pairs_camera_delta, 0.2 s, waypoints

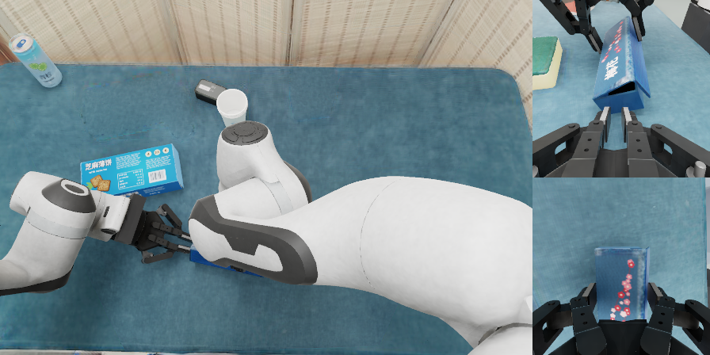R -45 157 815, -4 68 73, -20 71 -67, 55. L -174 143 850, 80 37 47, -21 91 -36, 14. Camera 865, 0 -38 -93

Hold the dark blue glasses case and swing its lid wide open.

R: position x=-10 y=-4 z=+1 rotation rx=+0.7 ry=-1.5 rz=+1.0 grip=-40 | L: position x=-4 y=+1 z=-2 rotation rx=-0.2 ry=-0.2 rz=-0.3 grip=+58
